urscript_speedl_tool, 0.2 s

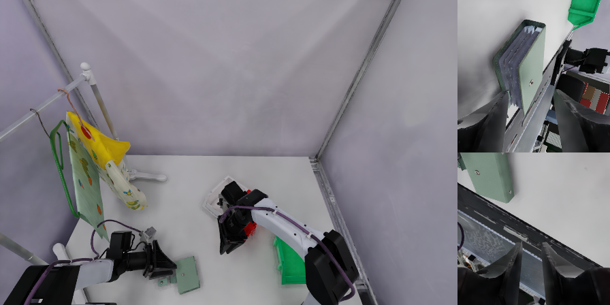R 8 764 261, -43 89 -15, 86 46 23, 20. L -182 846 223, 87 43 23, 41 -90 13, 45. Camera 893, 2 73 68, 100 -3 0

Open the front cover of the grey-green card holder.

speedl(in_tool([-0.004, 0.004, -0.002, -0.02, -0.01, 0.07]), a=5) # right
rq_move(198) # right
speedl(in_tool([0.003, 0.017, 0.039, 0.01, 0.04, -0.02]), a=5) # left
rq_move(119) # left
